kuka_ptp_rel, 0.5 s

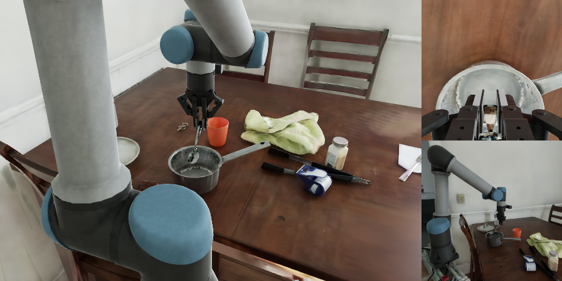R joints -207 -84 120 -123 -91 -6, 460 -85 172, -5 1 -100, -35 -94 1, 11. Camera -331 -13 625, 83 -11 -54, -12 -99 1

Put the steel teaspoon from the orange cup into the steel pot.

PTP_REL {A1 -0.15, A2 2.14, A3 2.83, A4 -4.97, A5 -0.01, A6 -0.15}
GRIP(0.0)
